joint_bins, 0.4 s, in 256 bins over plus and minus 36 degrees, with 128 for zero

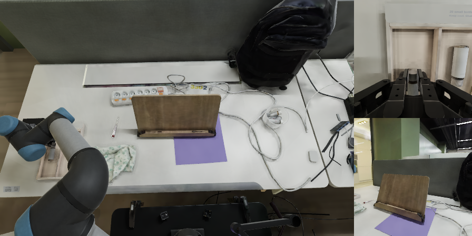R joints -134 -36 64 -120 -92 45, 469 658 47, 5 0 -100, 0 -100 0, 15. Camera 152 40 1021, 41 -2 -91, -4 -100 0

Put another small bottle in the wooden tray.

128 128 128 128 128 128 9
